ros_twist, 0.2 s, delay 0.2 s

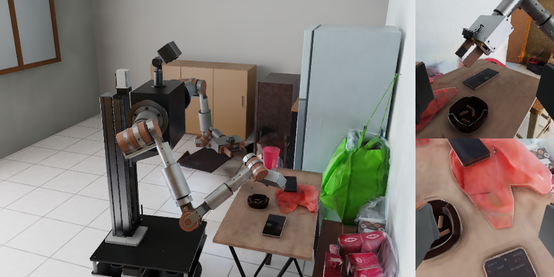R 645 -173 143, 35 65 -67, 89 -46 1, 72. L 454 -8 218, 57 -82 -8, -82 -57 -1, 72. Base. Head 0 54. Camera 664 -1785 941, -18 92 -34, 98 20 0

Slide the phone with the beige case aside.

right_twist: {linear: {x: 0.026, y: -0.086, z: -0.155}, angular: {x: -0.72, y: 0.20, z: 0.74}}
right_gripper: {position: 0.072}
left_twist: {linear: {x: 0.000, y: 0.000, z: 0.000}, angular: {x: 0.00, y: 0.00, z: 0.00}}
left_gripper: {position: 0.072}
cmd_vel: {linear: {x: 0.000, y: 0.000}, angular: {z: 0.00}}
head: {pan: 0.00, tilt: 0.00}
